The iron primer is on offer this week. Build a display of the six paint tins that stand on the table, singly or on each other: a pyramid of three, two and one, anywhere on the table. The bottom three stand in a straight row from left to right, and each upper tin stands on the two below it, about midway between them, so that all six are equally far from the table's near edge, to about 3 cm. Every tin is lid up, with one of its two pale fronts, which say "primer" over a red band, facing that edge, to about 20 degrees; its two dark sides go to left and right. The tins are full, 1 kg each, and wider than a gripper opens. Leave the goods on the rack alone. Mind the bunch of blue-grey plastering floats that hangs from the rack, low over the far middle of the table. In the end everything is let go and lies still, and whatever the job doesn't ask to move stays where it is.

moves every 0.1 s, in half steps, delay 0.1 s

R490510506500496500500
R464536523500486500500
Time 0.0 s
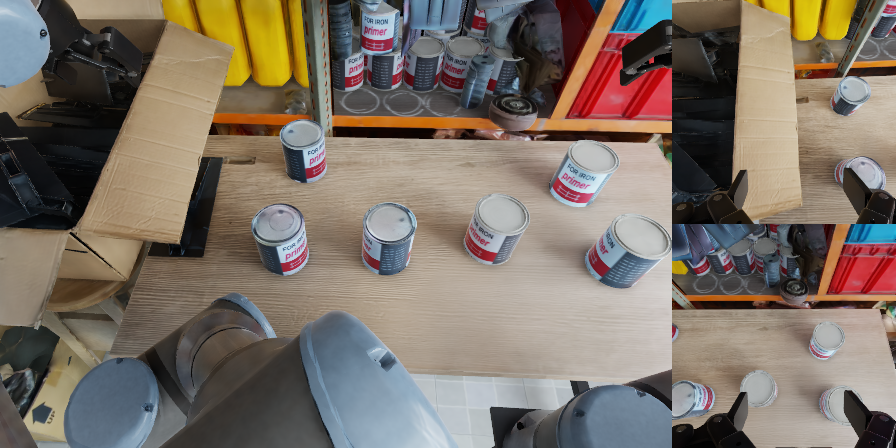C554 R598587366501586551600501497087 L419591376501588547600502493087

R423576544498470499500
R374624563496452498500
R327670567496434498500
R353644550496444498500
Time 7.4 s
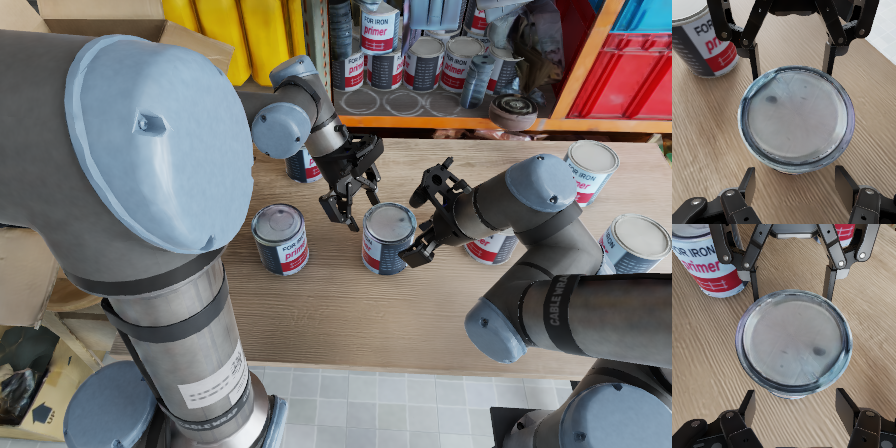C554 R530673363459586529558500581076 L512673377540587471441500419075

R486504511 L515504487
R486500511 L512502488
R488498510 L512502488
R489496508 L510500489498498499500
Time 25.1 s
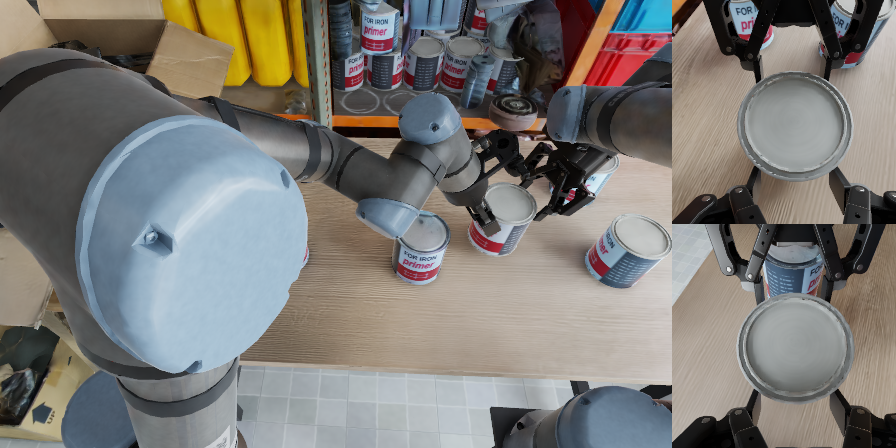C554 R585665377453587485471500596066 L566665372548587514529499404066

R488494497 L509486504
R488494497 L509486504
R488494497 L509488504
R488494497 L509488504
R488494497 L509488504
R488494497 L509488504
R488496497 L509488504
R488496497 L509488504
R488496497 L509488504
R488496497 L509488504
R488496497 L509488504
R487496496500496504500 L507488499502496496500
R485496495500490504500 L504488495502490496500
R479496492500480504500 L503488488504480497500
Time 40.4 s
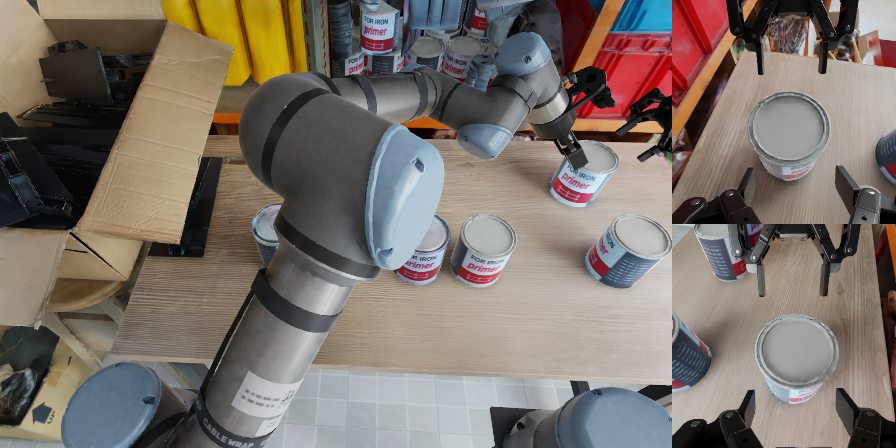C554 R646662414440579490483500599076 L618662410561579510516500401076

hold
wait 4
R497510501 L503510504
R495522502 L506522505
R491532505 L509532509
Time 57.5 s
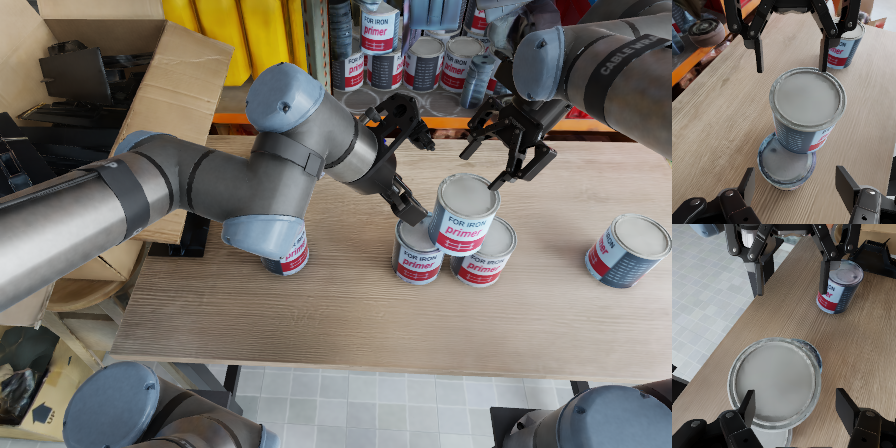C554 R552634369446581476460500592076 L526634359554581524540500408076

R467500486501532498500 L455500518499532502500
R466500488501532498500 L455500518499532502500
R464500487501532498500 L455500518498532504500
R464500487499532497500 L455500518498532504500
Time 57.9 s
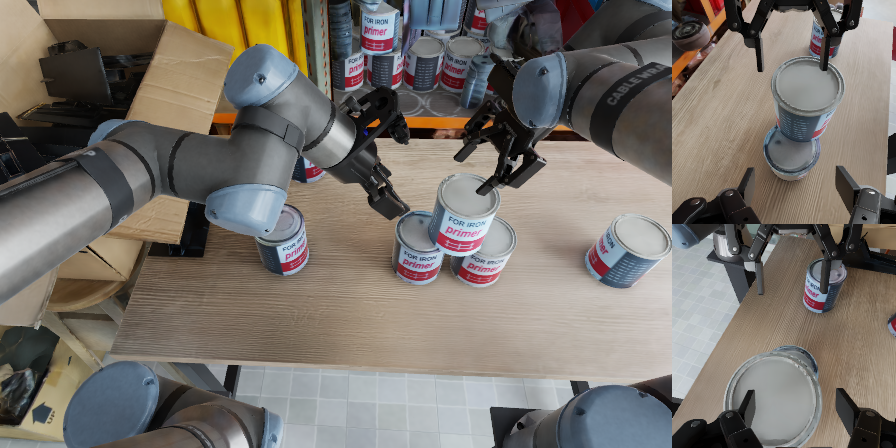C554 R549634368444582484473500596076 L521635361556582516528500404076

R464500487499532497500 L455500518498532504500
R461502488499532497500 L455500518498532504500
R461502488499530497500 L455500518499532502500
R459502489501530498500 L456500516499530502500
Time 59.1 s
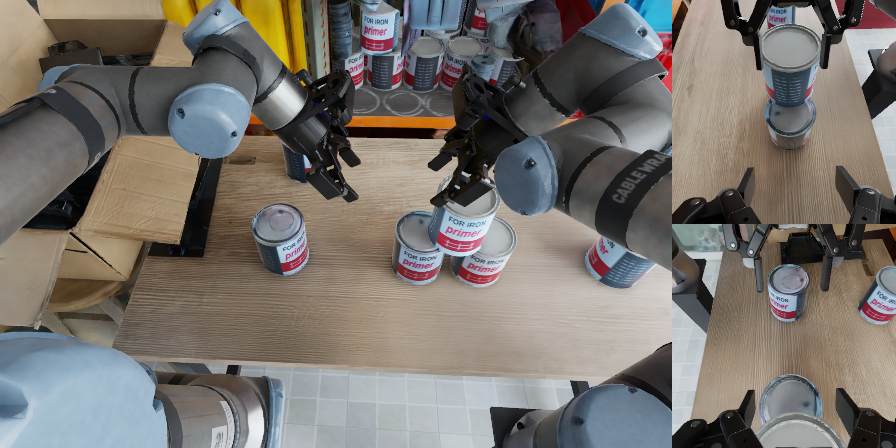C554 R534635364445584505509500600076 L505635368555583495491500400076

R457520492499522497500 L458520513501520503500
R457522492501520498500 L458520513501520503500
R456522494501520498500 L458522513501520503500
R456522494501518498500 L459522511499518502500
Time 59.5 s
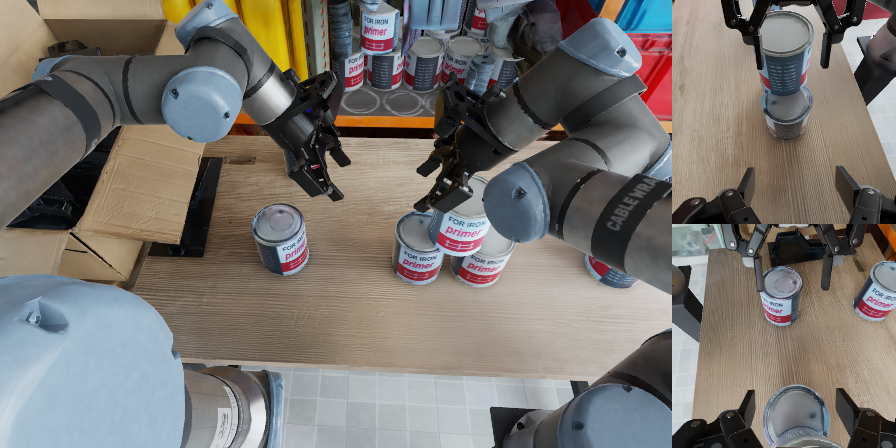C554 R528637363447584510518500598076 L500637369554584491482500402076

R456522494498518499500 L459524511499518502500
R458522495498516499500 L461524512499516502500
R458524495498516499500 L461524512499516502500
R458524495499516497500 L461522512499516502500
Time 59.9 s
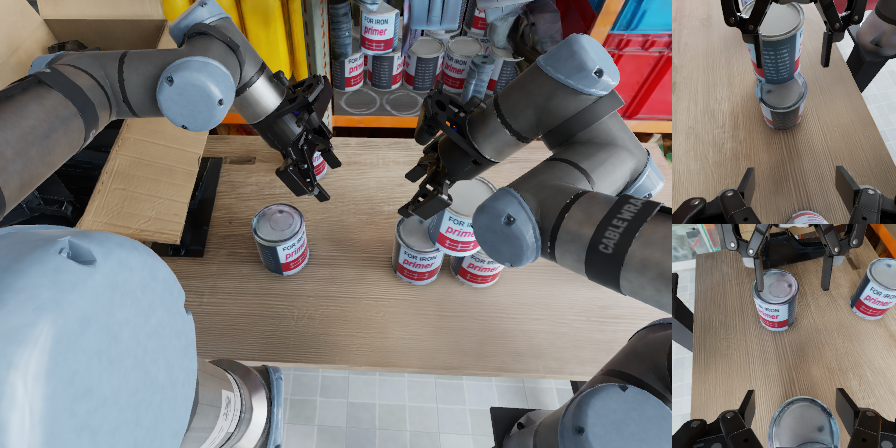C554 R523639362448584514525500597076 L495640371552584487475500403076

R457526497499516497500 L460522509499516502500
R457526497499516497500 L460522509499516502500
R457526497499514497500 L460522509499516502500
R457526497498514499500 L460522509499514502500
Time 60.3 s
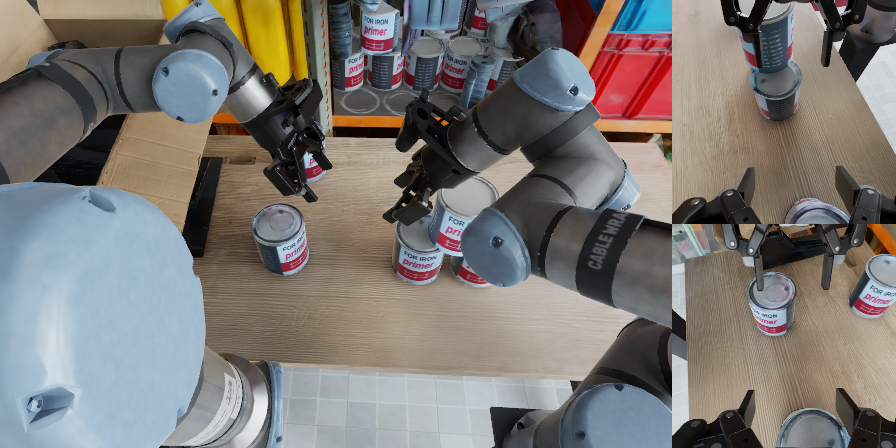C554 R518642362450585517531500595076 L490642372551585483469500405076

R457524497498514499500 L462524510501514503500
R457524497500514500500 L462524510501514503500
R457524497500514500500 L462524510501514503500
R457524497501512498500 L461522507499512502500
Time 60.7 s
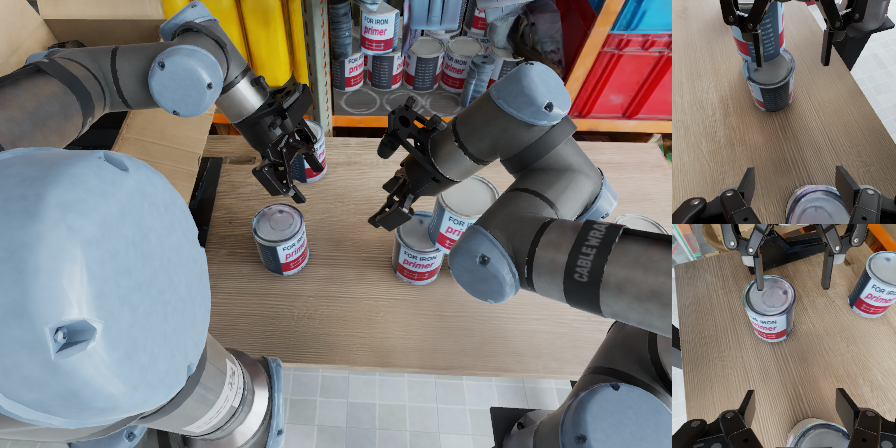C554 R513644362451585519537500593076 L486645374549585481463500407076

R457526497499512497500 L461522507499512502500
R457526497499512497500 L461522507499512502500
R456526499499512497500 L461522507500512500500
R456526499498512499500 L461522507500512500500
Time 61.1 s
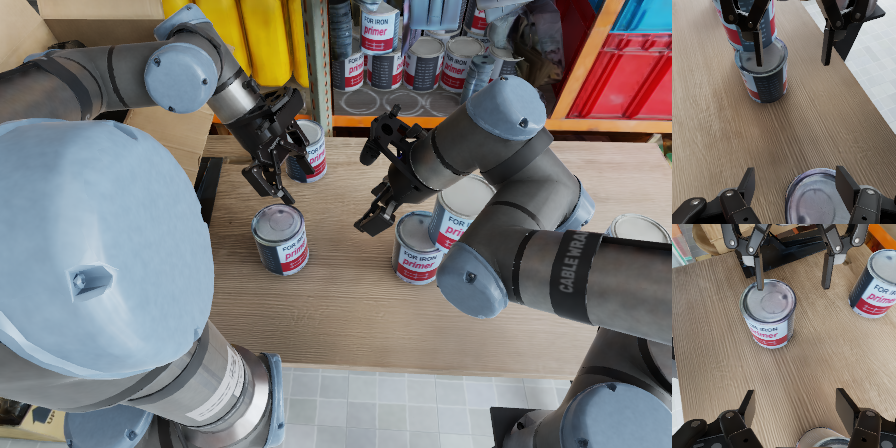C554 R507647361453585522542500591076 L481647375547585478458500409076

R456524499498512499500 L463522508500512500500
R456524499498512499500 L463522508499512502500
R456524499498512499500 L461522507499512502500
R456524499499510497500 L461522507499512502500
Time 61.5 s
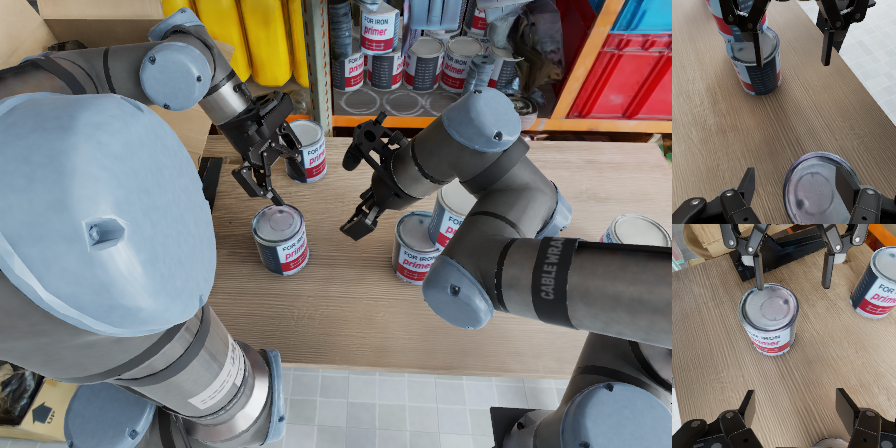C554 R502650361454585524546500589076 L476650376546586476454500411076

R456524499499510497500 L461524507499510502500
R456524499501510498500 L461524507500510500500
R456522499500510500500 L461524507500510500500
R456522499500510500500 L461522507500510500500
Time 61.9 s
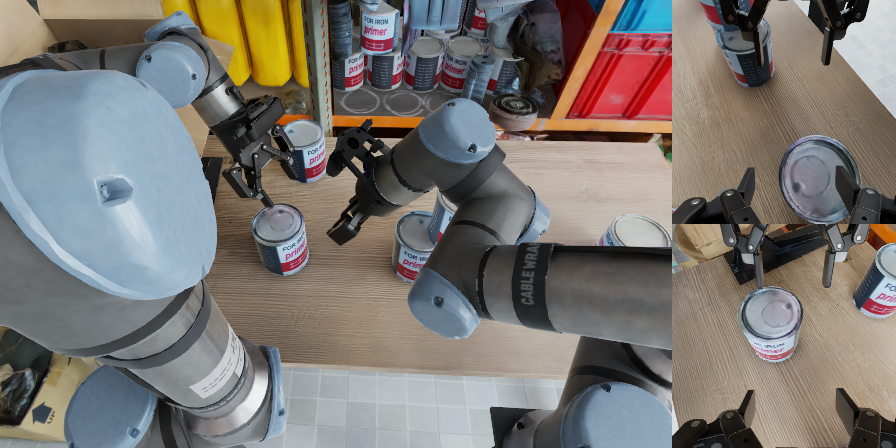C554 R497652361456586526550500587076 L472653377544586474450500414076

R455522500498510499500 L461522507500510500500
R457522501498510499500 L463522508499510502500
R466518501498508499500 L471516506499508502500
R469518500501508498500 L473516505499508502500
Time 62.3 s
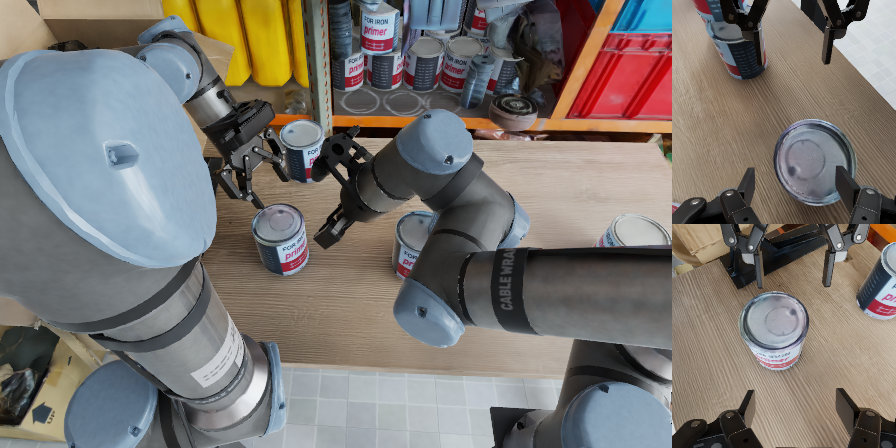C554 R492655361457586527554500584076 L467655378543586473446500416076

R470516501501506498500 L474516503500506500500
R469516500501506498500 L474516503500506500500
R470516501500506500500 L474516503500506500500
R476514499 L479512503
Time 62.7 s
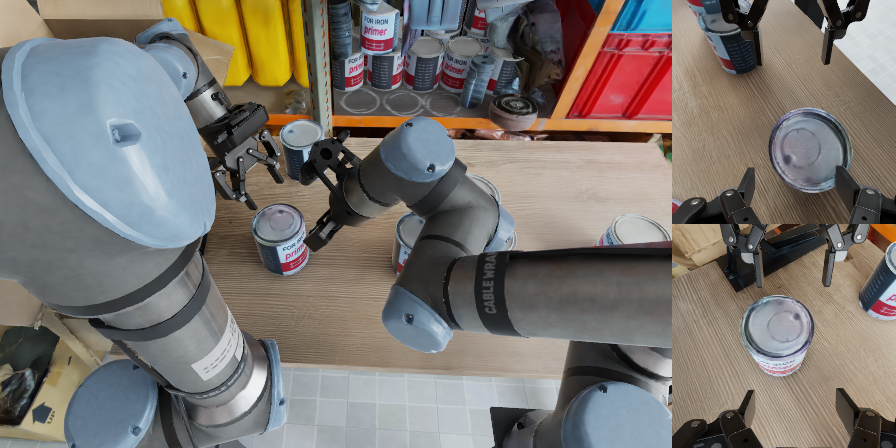C554 R488657361458586529556500583076 L464657379542586472444500417076

R478512500498506499500 L480512504500506500500
R478512500 L480510504
R479512501 L483510503
R479512501500504500500 L483510503499504502500
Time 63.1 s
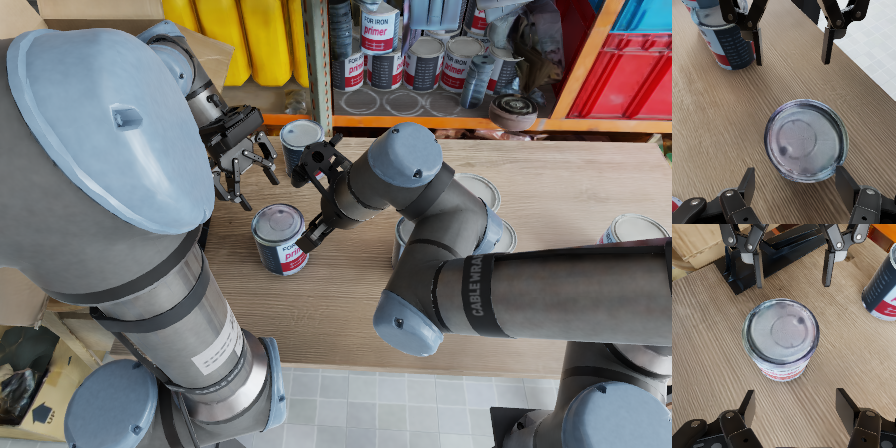C554 R485658361459586529558500581076 L461658379542586471442500419076

R482510500 L483510503
R482510500 L486510502
R484508501500504500500 L486508502500504500500
R487508500 L488508501
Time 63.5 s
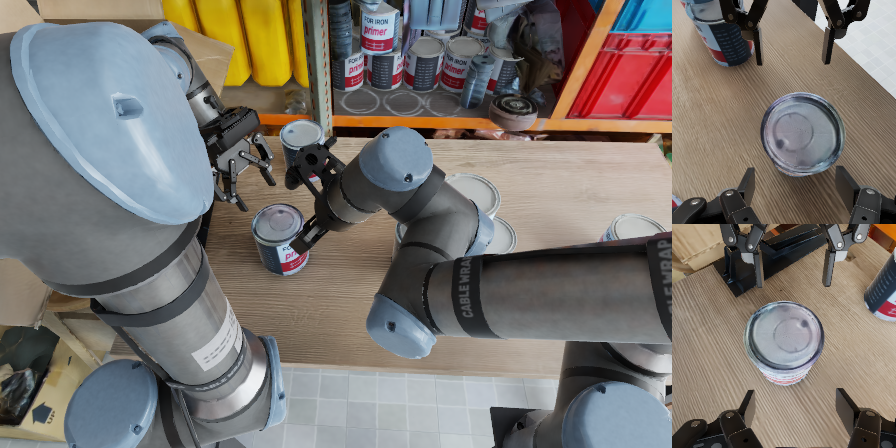C554 R483659361459586530559500581076 L459659379541586470441500419076

R490506502 L490506502
R491506500 L493506501
R491506500 L493504501
R491506500 L493504501
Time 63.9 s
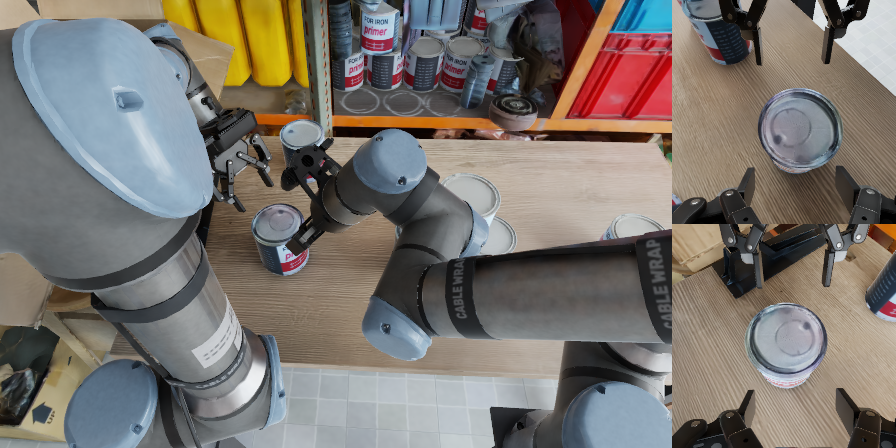C554 R482660361459586530560500580076 L458660380541586470440500420076

R491506500499502497500 L493504501499502502500
R491506500 L493504501
R493506501 L493506501
R493506501 L493506501
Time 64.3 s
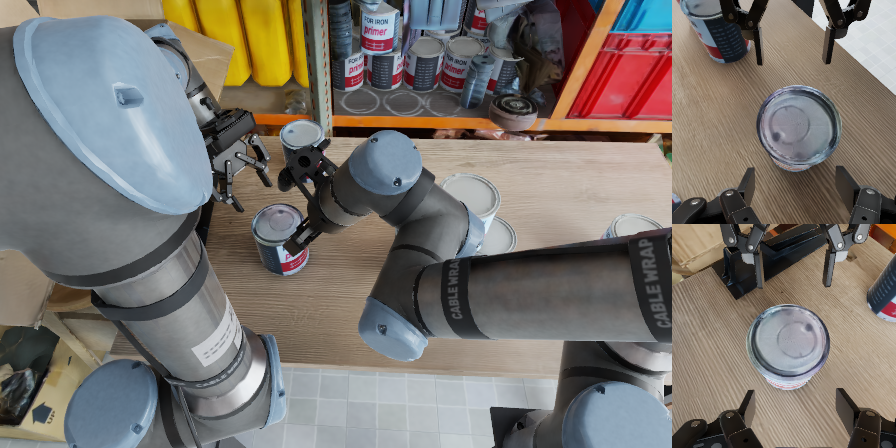C554 R480660361460586530560500580076 L457660380540586470440500420076

R493506501 L493506501
R493506501500502500500 L493504501500502500500
R493506501 L493504501
R493506501 L493504501
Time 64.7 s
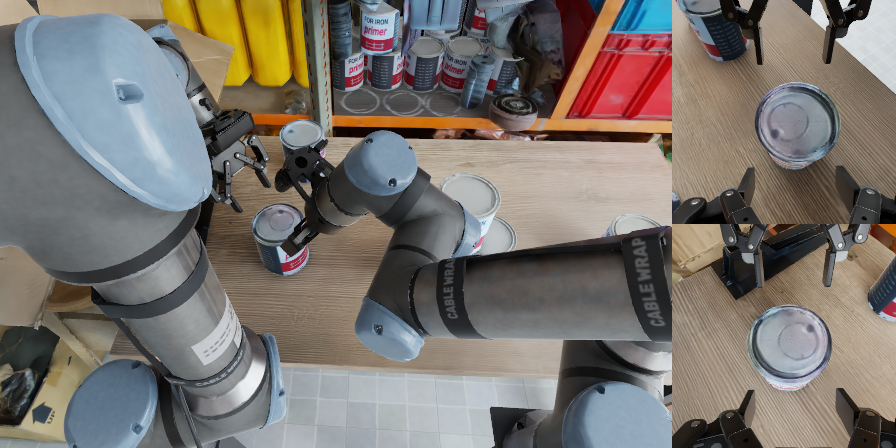C554 R480661361460587530561500579076 L457661380540587469439500421076

R491506500 L493504501
R493506501 L493504501
R493504501 L496504500
R496504500 L496502500
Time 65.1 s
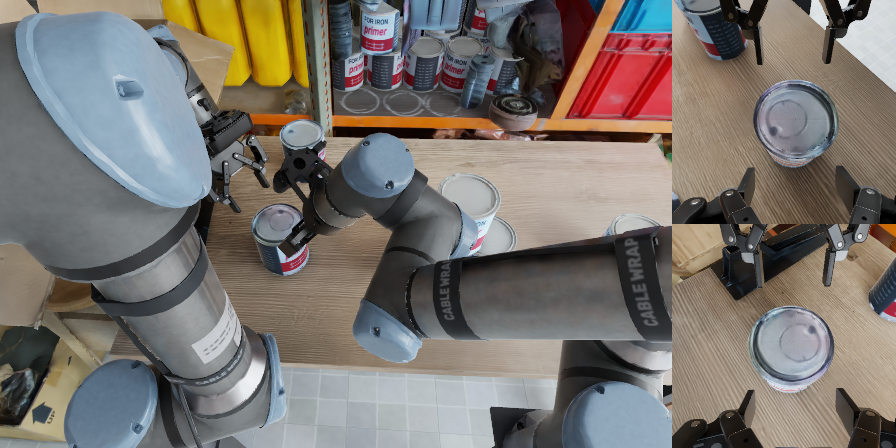C554 R479661361460586531561500579076 L456661380540587469439500421076

R497504501 L498502499
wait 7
R499510502 L504512495
R496520503 L506522492
R495532502 L510532489
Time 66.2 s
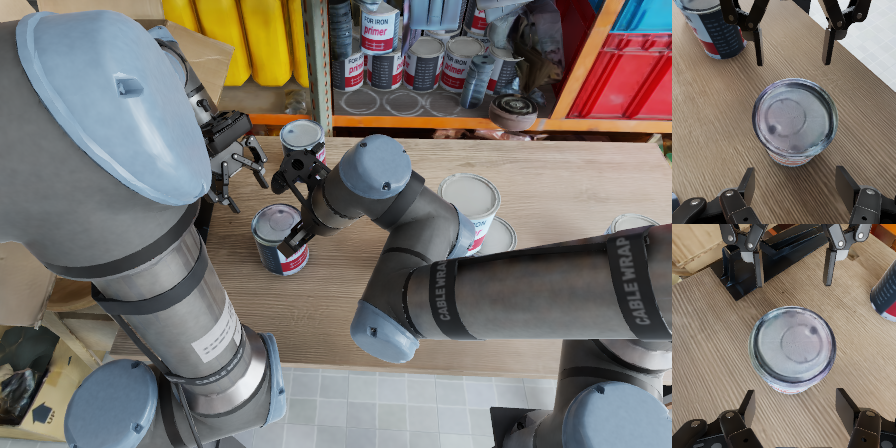C554 R478662361460586531561500579076 L456662380540587469439500421076

R494540504 L512540488
R494546504 L512544488
R493546505 L512544488
R493548505 L512546490
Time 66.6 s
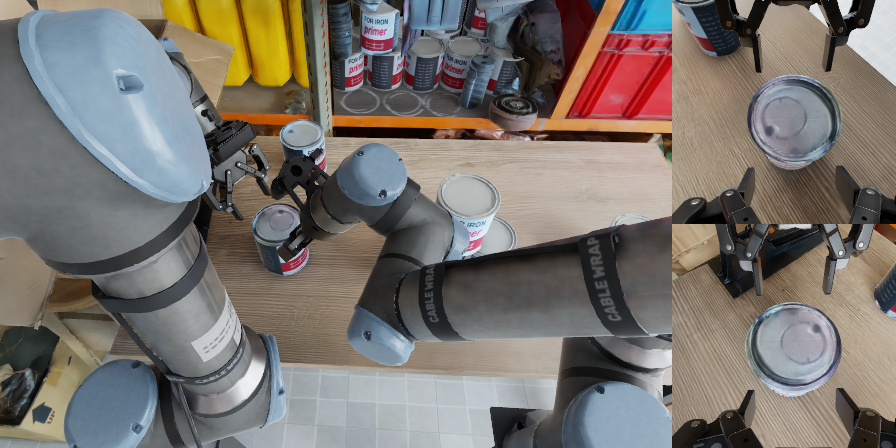C554 R477666361460586531561500579076 L457666379540587469439500421076

R493548505 L513546491
R493544505 L511542492
R490534506 L513532491
R488526510 L516524490
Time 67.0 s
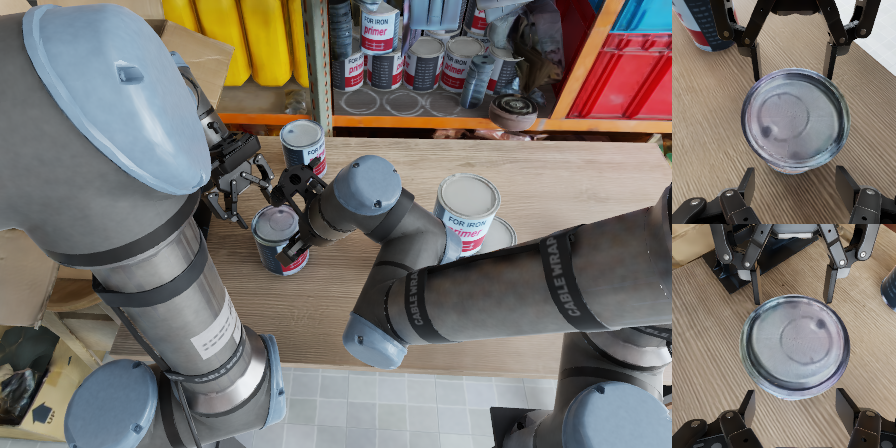C554 R476671362460586531561500579076 L458672378540587469439500421076

R488516512 L517514488
R486508511 L517508488
R487502509 L514504489
R489498508 L513500491500502500500
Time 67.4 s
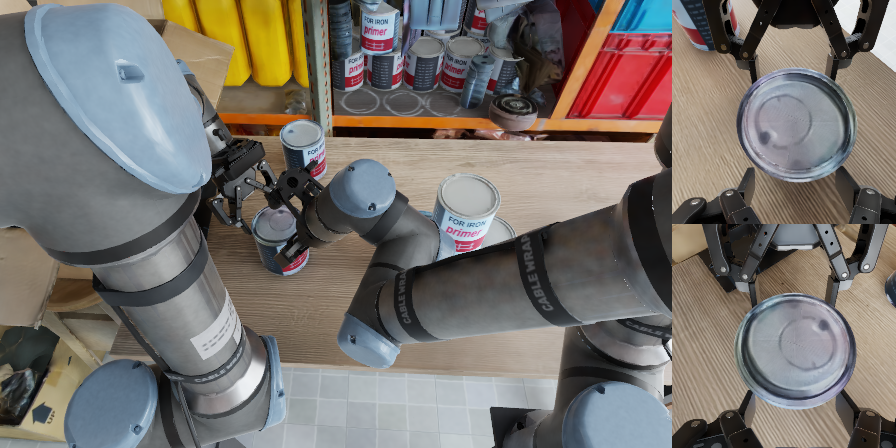C554 R475674364460587531561500579076 L460674376540586469439500421076

R490494506 L511500492
R493494505502502501500 L510498494
R493490505 L508496493
R491486505 L508494493499502497500
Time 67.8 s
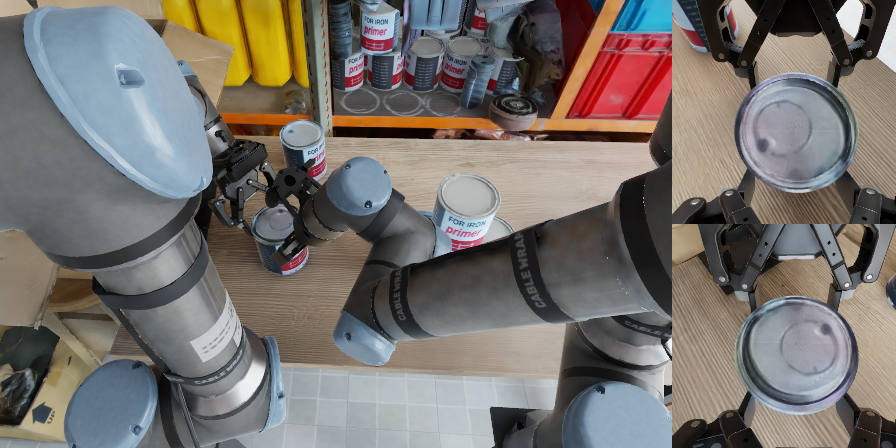C554 R474674364461587531561500579076 L460674376539587469438500421076

R491482505 L508490493
R491478505 L509488491
R493470505 L509482491
R493464505 L509476491
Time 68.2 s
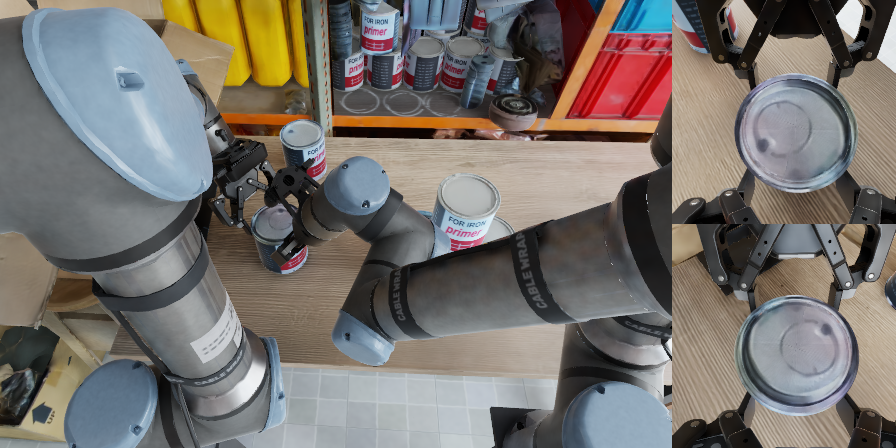C554 R474673364461587531562500579076 L460673376539587469438500422076

R493456505 L509468491
R491450505 L509462491
R491444505502500505500 L509458491
R490442506 L509454491
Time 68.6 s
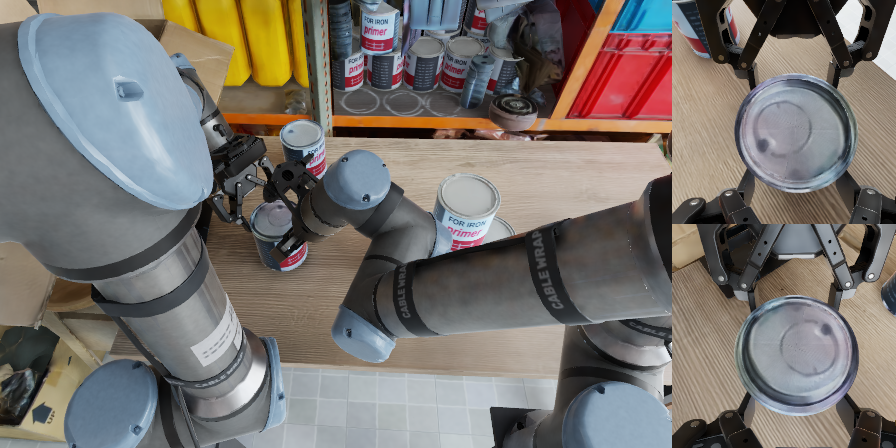C554 R474670364461587531562499579076 L461670376539587469438500422076

R490450506 L509462491
R490460506 L509472491
R490470506 L509482491
R490478506 L508490493
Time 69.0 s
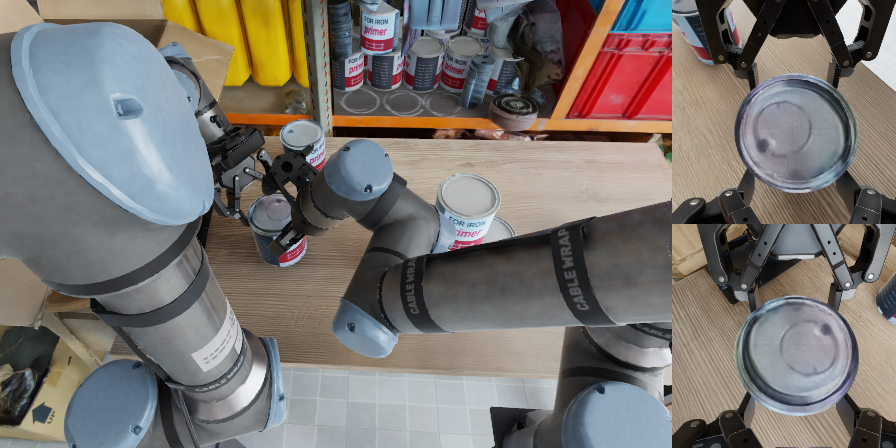C554 R474666364461587531562500579076 L461666375539587469438500422076

R490482506 L508494493
R490484506 L508496493
R490486506 L508498493
R490486506 L508498493
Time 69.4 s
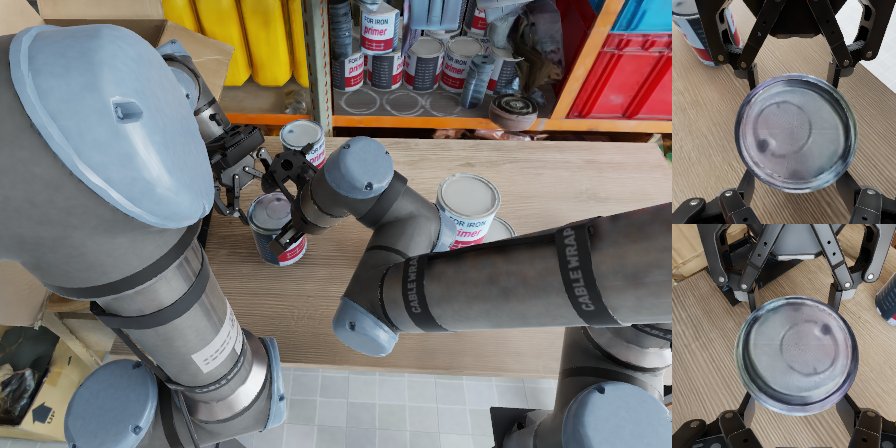C554 R474665364461587531562500579076 L461665376539587469438500422076

R490486506 L508498493
R490486506 L508498493
R490486506 L508498493
R490486506 L508498493
R490486506 L508498493
R490486506 L508498493
R490486506 L508498493
R490486506 L508498493
R495486506503502504500 L512498493496502498500
R497486505503506504500 L517496493496504498500
R505486503501510503500 L526498493496510498500
R511486501501516503500 L533498492496514498500
R519488498501520503500 L543498490496520498500
R525488494501526503500 L550498489496524498500
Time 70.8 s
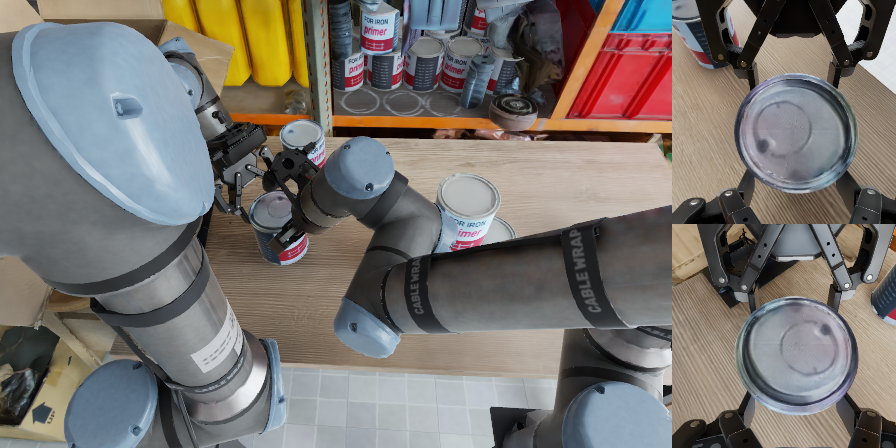C554 R475664364462586532565500576077 L462665376538586467435500424076

R529490494501528503500 L556498490498528499500
R530492493501530503500 L559498489498530499500
R532492493501530503500 L559500489498530499500
R532492493502530501500 L560498487498530499500
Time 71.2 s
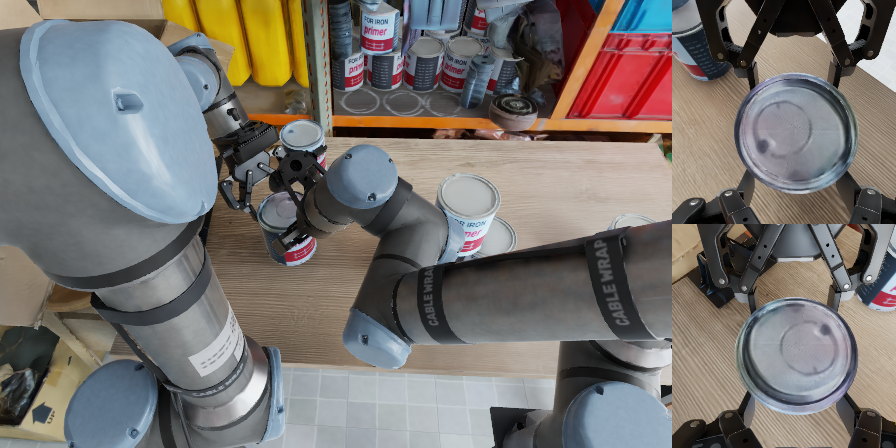C554 R478664363465587536573500569077 L467665376535586463428500431076

R532492493502530501500 L560498487498530499500
R532492493504530502500 L560498487496530498500
R534492494504530502500 L558498486496530498500
R534492494504530502500 L559498484496530498500
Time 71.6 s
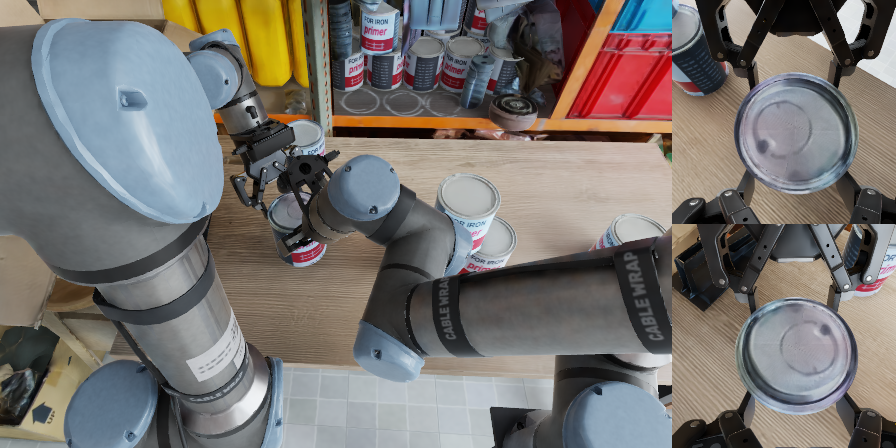C554 R482664362470587540581500559077 L473665376530586459420500441076

R534494494501530503500 L559498484496530498500
R534494494501530503500 L559498484496530498500
R533494496501530503500 L559498484498530499500
R533494496502532501500 L559498484498530499500
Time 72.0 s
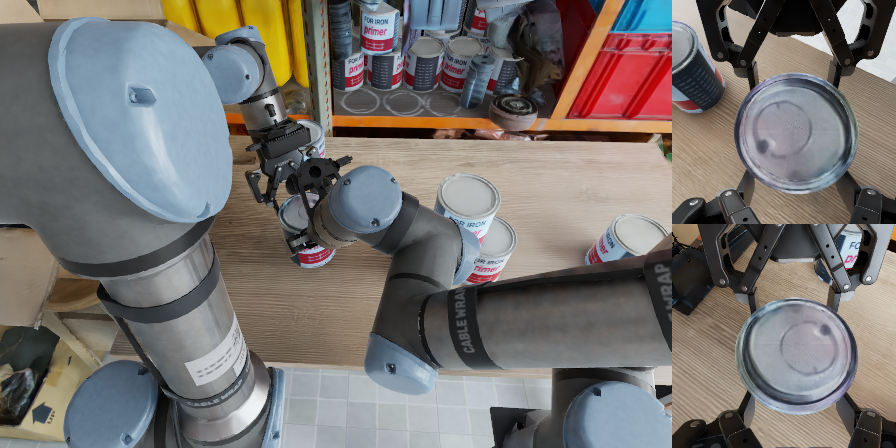C554 R487664361475586544587500549077 L479665376525586456413500451076

R533494496502532501500 L557498483498530499500
R533494496502530501500 L557498483496530498500
R533494496502530501500 L557498483497530501500
R533494496502530501500 L555498483497530501500
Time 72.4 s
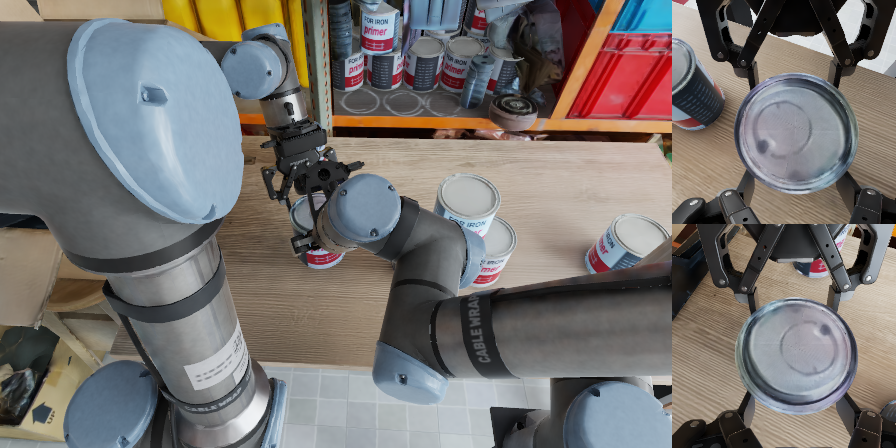C554 R491664360481587546593500538077 L485665376519586453407500462076

R535494497502530501500 L555498483497530501500
R534494499502530501500 L555498483496530500500
R534494499502530501500 L554498482496530498500
R534496499502530501500 L554498482498530499500
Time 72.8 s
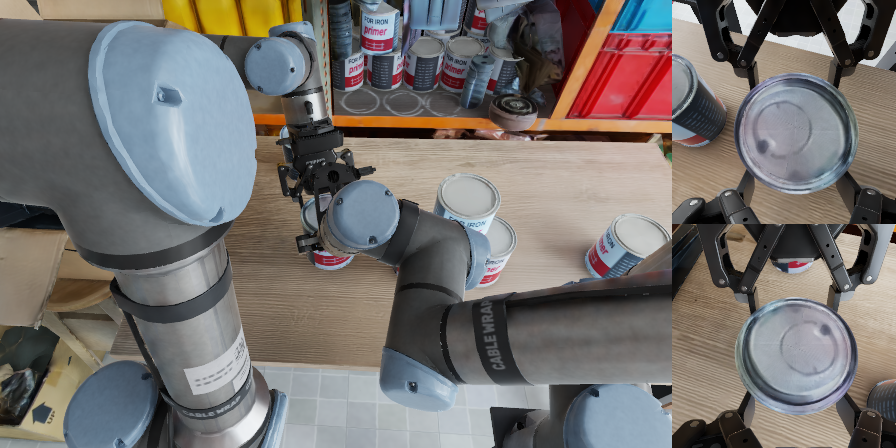C554 R495664359487587548597500526077 L491665376513586451404500474076

R534496499502530501500 L554498482498530499500
R534496499504530502500 L554498482497530501500
R534496499504530502500 L554498482496530500500
R534496499504530500500 L552498481497530501500
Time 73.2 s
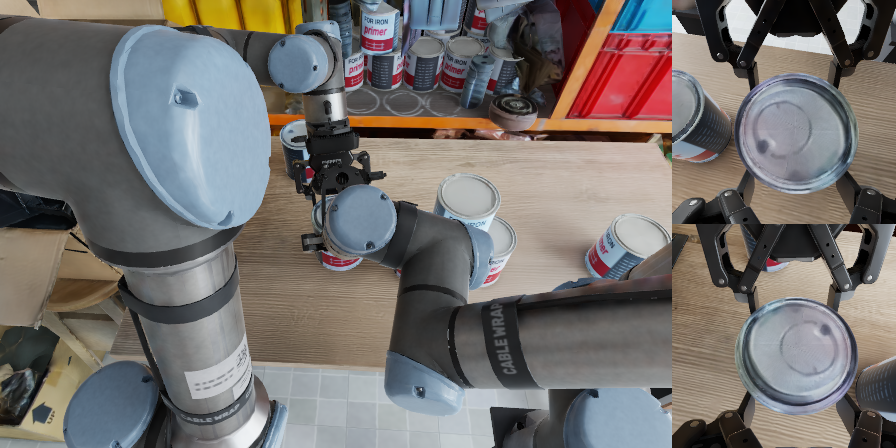C554 R498664358493587549599500514077 L497665376507586450401500486077

R534496499503528499500 L552500481497528501500
R531506500503526499500 L547508481497526501500
R528514502503524499500 L542518483496524500500
R525522503502522501500 L537526483496522500500
